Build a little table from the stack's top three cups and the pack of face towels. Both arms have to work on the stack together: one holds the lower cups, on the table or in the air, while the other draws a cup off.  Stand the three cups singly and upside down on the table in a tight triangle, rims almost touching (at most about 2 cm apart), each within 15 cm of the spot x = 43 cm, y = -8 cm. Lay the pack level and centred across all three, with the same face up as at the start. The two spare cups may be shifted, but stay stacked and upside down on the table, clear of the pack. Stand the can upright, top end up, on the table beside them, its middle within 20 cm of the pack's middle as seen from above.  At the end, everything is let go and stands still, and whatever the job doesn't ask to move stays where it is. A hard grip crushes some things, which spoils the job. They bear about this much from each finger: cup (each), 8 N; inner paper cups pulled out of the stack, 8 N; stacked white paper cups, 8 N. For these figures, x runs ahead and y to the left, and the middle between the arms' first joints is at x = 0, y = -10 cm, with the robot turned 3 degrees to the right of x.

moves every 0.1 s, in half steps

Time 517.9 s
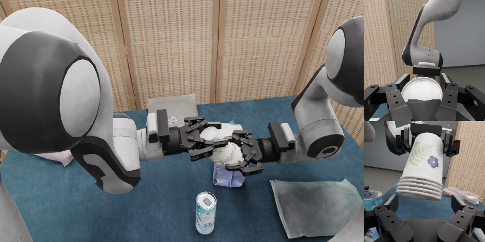C542 R525645378400499492492485598085e578542326 L525622376599492511511508401051e454530299

L498498500505494486500
L500498502505494490500
L502498502505494492500
L504498502505494492500
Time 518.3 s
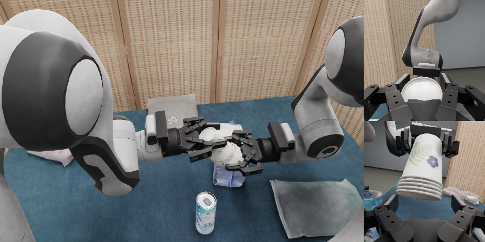C542 R525645378400499491492485598085e578541326 L525622375599491511512508401051e454530299

L504496502505494492500
L504496502505494492500
L504498500505494492500
L504498500505494492500
L504498500505494492500
L504496500505494492500
L504496500505494492500
L504496500505494492500
L504496500505494492500
R501498494499502494500 L504496500505494492500
R501496488497502488500 L504496500505494492500
R490494485497502486500 L504496500505494492500
R474492481498502484500 L506496501503494492500
R466492480499502486500 L506496503503494492500
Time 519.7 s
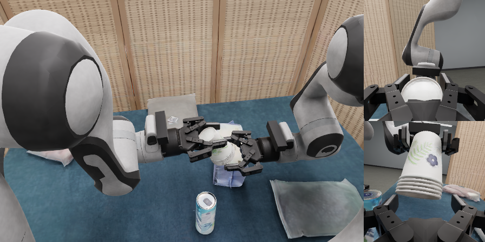C542 R524646378400503492491487599085e577540325 L525622375599491511512508401051e454530299

R460492480501502490500 L506496503503494492500
R459490484501502494500 L506496501503496492500
R463490488 L506496501503496492500
R473490493500506496500 L506498503503494492500
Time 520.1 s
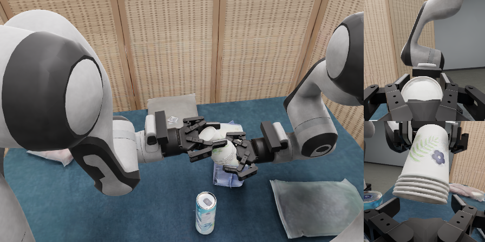C542 R520646376401505490489487599085e576539324 L525622375599490511512508401051e454530299

R482490496500506496500 L506500503503494494500
R488488497500506496500 L504500502503494494500
R492488499500506496500 L504500502503494494500
R492488499500506496500 L504500502503494494500
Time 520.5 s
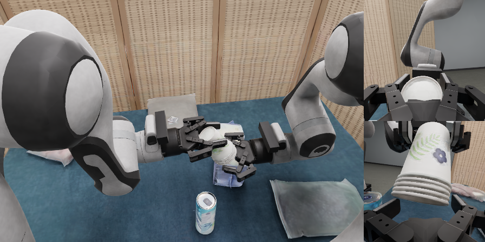C542 R519646376401505490489487599085e575539323 L525622375599490511512508401051e454530299

R492488499500506496500 L504500502503494494500
R492488497500506498500 L504500502503494494500
R494488497 L506500503503494494500
R496488498 L506502501503494494500
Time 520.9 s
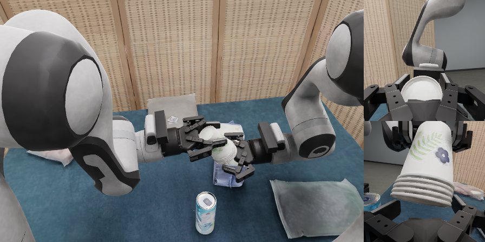C542 R519646376401507492491487599085e574537321 L525621375599489511512508401051e454530299

R498490500 L506504501502494496500
R500494502 L506506501502494496500
R498496502 L506508501502494496500
R498496502 L506508501502494498500
R498496502 L506508501502496498500
R498496502 L506508501502496498500
L506508501502496498500
L506508501502496498500
L506508501502496498500
L506508501502496498500
L508508499504494500500
L510508499504494502500
L510508497506494505500
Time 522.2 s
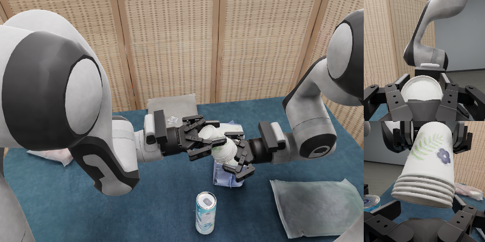C542 R518645375400507493492487599085e574537320 L524621376599488511512508401051e454530299

L512506497505492509500
L515506495507492511500
L515504494507492513500
L517504490507492513500
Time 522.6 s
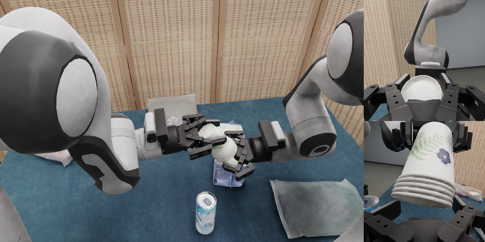C542 R518644376400507493492487599085e574537320 L525620376599491513513510401051e453529297

R500504496 L515506488507492513500
R500506496 L515506488507492513500
R500506496 L515506488507492513500
R500506496 L515506488507492511500
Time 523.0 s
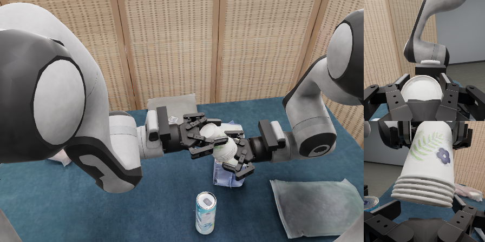C542 R518644376400506493492487599085e574537320 L525620376599496514514512402051e452528294

R500506496 L513506487505492511500
R500506496 L511506489505494507500
R500506498 L509506489504494504500
R502506498 L509506489504494502500
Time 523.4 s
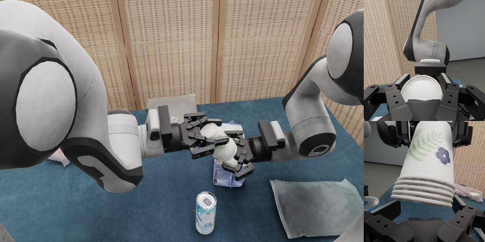C542 R518644376400506492492487599085e574537321 L526620376599499515515513402051e451527292

R502506498 L509506491504494502500
R502506498 L511506491504494502500
R502506498 L511504491504494502500
R502504498 L509504491504496502500
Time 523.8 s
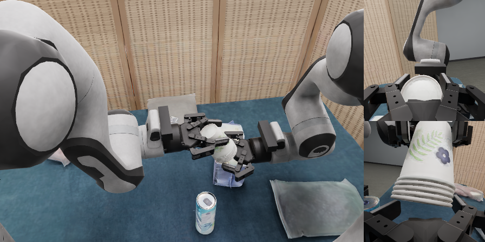C542 R518645376400506492492488599085e574537321 L526620376599499515515513402051e451527292

R502502500 L509502491504496500500
R502502500 L509502491504496500500
L509502491504496500500
L509502491504496500500
L509502491504496500500
L509502491504496500500
L509502491504496500500
L509502491504496500500
L509502491504496500500
R506496499 L509502491504496500500
R511490495 L509502493504496500500
R515484494 L509502491504496500500
R517478492 L509502491504496500500
R515478492 L509502491504496500500
R513478489 L509502491504496500500
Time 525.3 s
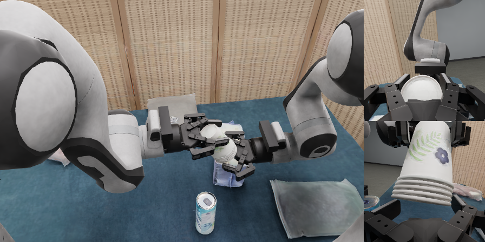C542 R519645376400506493492488599085e574537321 L526620376599499515515513402051e451527292

R511478489 L509502491504496500500
R509478489 L509502491504496500500
R509478489 L509502491504496500500
R509478489 L509502491504496500500
R509480489 L509502491504496500500
R505482490 L509502493504494500500
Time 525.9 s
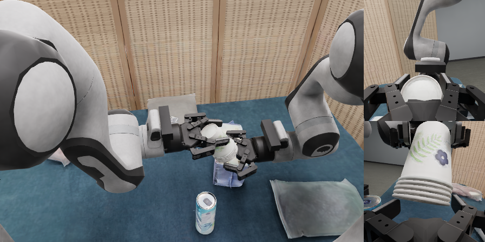C542 R520643376400507493492487599085e574536320 L526620375599499515515514402051e451527292

R501486490 L507504493504494500500
R499490492 L505508494504494502500
R497494494 L505510494502494502500
R496496498 L504512496502494502500
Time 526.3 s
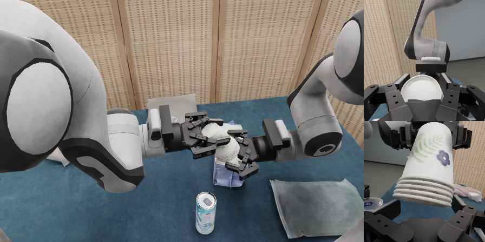C542 R521642375400507493492487599085e575535318 L527619375599499514514514402051e451527291

L504514498502494502500
L504514498502494502500
R498502504 L504514498502494502500
R498502504 L504514498502494502500
R498502504 L504514498502494502500
R498502504 L504514498502494502500
R498502504 L504514498502494502500
R498502504 L504514498502494502500
R500502504 L504514498502494502500
R494500501498502500500 L504514498502494502500
R490498499496502500500 L504514498502494502500
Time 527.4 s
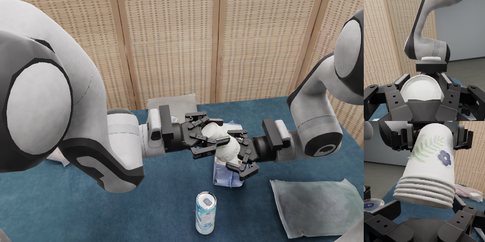C542 R520642374400507492492488599085e575535318 L527619375599499514514514402051e451527291

R486496497494504499500 L504514498502494502500
R483494492492504501500 L504514498502494502500
R483494494494504501500 L504514496502494502500
R483494494 L504514498502494502500
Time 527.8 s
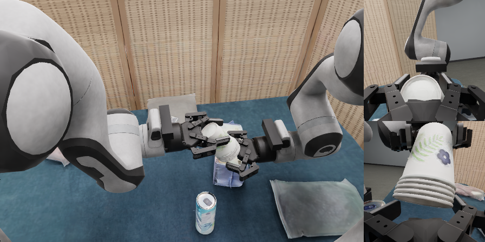C542 R520642374400506492492490599085e575535318 L527619375599499514514514402051e451527291

R482492496 L504514498502494502500
R484492496 L504514498502494502500
R484492496 L504514498502494502500
R484492496 L504514498502494502500
R484492496 L504514498502494502500
R484492496 L504514498502494502500
R484492496 L504514498502494502500
R484492496 L504514498502494502500
R484492496 L504514498502494502500
R484492496 L504514498502494502500
R484492496 L504514498502494502500
R484492496 L504512496504492504500
R484492496 L506512497505492507500
R484492496 L509510495505490509500
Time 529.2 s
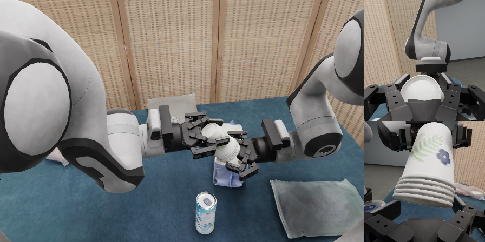C542 R520642374401506492492491599085e575535318 L526619375599499514514514402051e450527291

R484492496 L511508495507490511500
R486492497 L513508493509490513500
R488494497 L517508494509490513500
R490496497 L517508494509490513500
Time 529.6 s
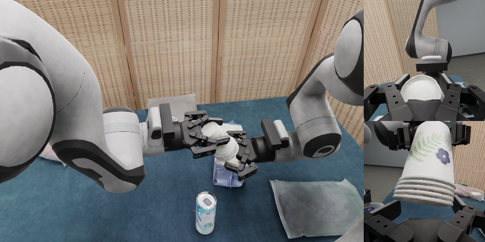C542 R519641374400506493493491599085e574535317 L526618375599503516516516403051e449526287

R490496497 L517508494509490513500
R490498497 L517508494509490511500
R492498495 L517508494509490509500
R492500495 L515508495507492507500
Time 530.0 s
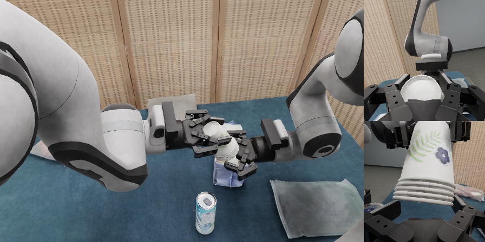C542 R519641374400506493493491599085e574535317 L527618374598507518516519403051e447525284

R492500497 L513510495506492505500
R492500497 L512510497506492503500
R492500497 L512510497506492503500
R492500497 L512510497506494501500
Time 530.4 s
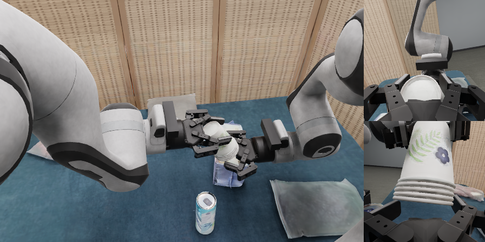C542 R519641374400505494493491599085e574535317 L527618374598509518516519403051e447525283

R494500497 L512510497506494501500
R494500497 L512510497506494501500
R494500497 L512510497506494501500
R494500497 L512510497506494501500
R494500497 L512510497506494501500
R494500497 L512510497506494501500
R494500497 L512510497506494501500
R494500497 L512510497506494501500
R494494495504502500500 L512510497506494501500
R496488496506502501500 L512510497506494501500
R498482496510502501500 L512510497506494501500
R499478494512500503500 L512512497504494500500
R499480494510500503500 L512514497504494502500
R499484494510500503500 L512518497504494502500
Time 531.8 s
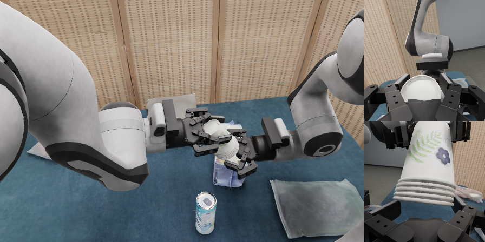C542 R519639374400505494493490599085e574534316 L527616374598508518517520403051e446525282

R499488492508500503500 L512522497504494502500
R499490492508500503500 L513524495504494502500
R499490492508500503500 L513524495502494502500
R499490492508500503500 L513524495502494502500
R499490494506500503500 L512524497504494502500
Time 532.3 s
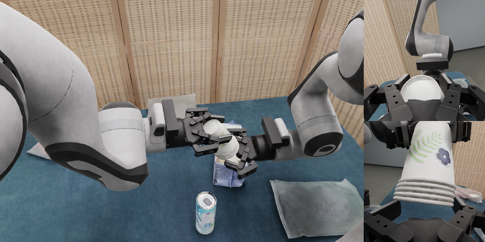C542 R519639374400505494493489599085e574534315 L527616374598508518517520403051e446525282

R499490494506500503500 L512524497504494502500
R499490494506500503500 L512524497504494502500
R499490494506500503500 L512524497504494502500
R499490494506500503500 L512524497504494502500
R499490494506500503500 L512524497504494502500
R499490494506500503500 L512524497504494502500
R507496493506500503500 L512524497504494502500
R515502494506500503500 L512524497504494502500
R525510493506500503500 L512524497504494502500
R535518492506500503500 L512522497504494502500
R549524493506500503500 L512522497504494502500
R559528494506500503500 L510522499504492502500
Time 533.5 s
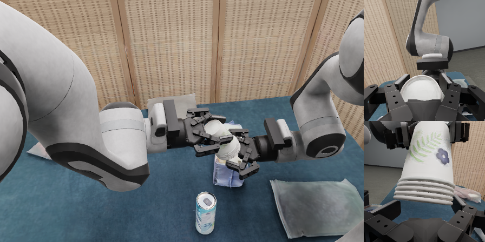C542 R520639374400505495495489599085e575534315 L528616374598508518516520403051e446525282

R577530498506498501500 L506524501504492502500
R590532501506498501500 L504522500504492502500
R588536503506496499500 L504518502504492502500
R580542506506496497500 L506512505504494500500
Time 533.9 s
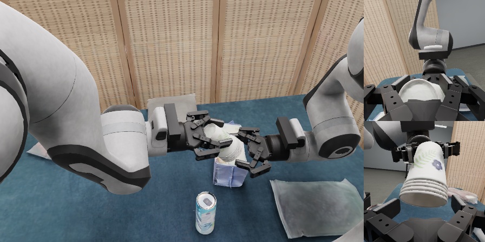C542 R529636373400501496496489599085e577534315 L528619373598510520517521404051e447525282

R562552506507496495500 L510502505502496498500
R544558503505494492500 L507492509
R534562500505494492500 L505486509
R530566499505494490500 L503484508
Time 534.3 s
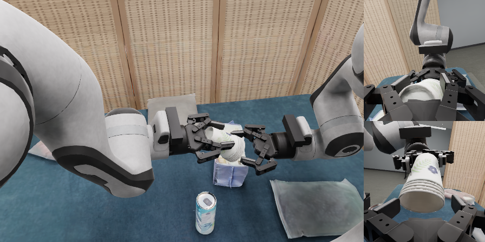C542 R532635374400500497497488599085e579534315 L528621373597510521519521404051e447525283

R530566499505494490500 L503484506
R530568499505494490500 L501486506
R528566499503496492500 L501488506
R522562498501498494500 L499490506
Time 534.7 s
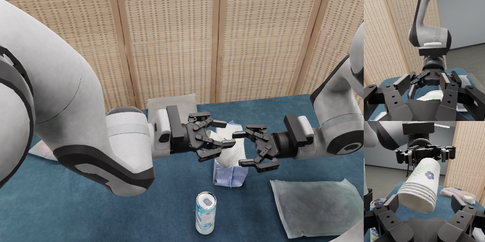C542 R534637374400503494494485599085e579535316 L529620373597510521518522404051e447525283

R515554495 L498492504
R507540495 L496496502
R501524494 L496496500
R498506496 L496498500
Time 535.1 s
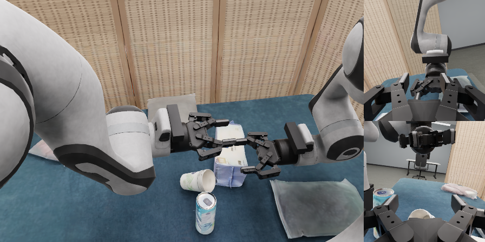C542 R536644374400503494494486599085e580538321 L529619374597509521518522404051e447525283

R498496500 L496498500
R498490500 L496498500
R498490500 L496498502
R498490498 L496498502
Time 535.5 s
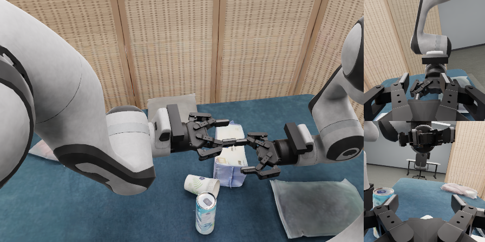C542 R536644374400504494493486599085e580538322 L529619374597509521518522404051e447525283

R498490498 L496498502
R498490498 L496498502
R498490498 L496498500
R498492496 L496500500
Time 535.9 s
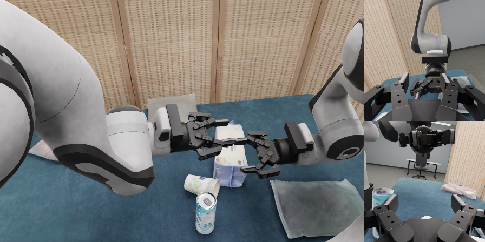C542 R536643374400504494493485599085e580538321 L529619374597509521519521404051e447525283

R496496496
R497498494
R497500494
R496502496
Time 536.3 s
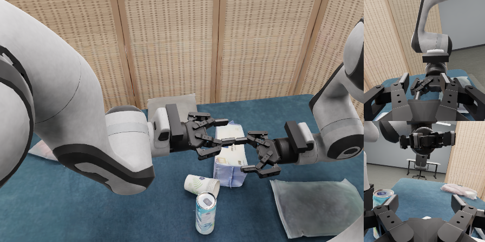C542 R536643374400504494493486599085e580537320 L529619374597509521519521404051e447525283

hold
hold
hold
hold
hold
